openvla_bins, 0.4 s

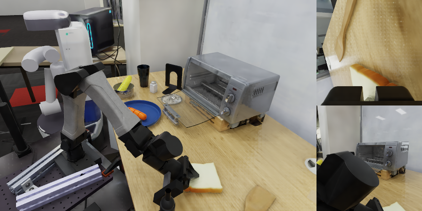R 125 227 656, 77 59 24, -63 62 47, 0. Camera 562, 0 -86 -52

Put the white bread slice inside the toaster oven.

71 137 112 128 128 129 0
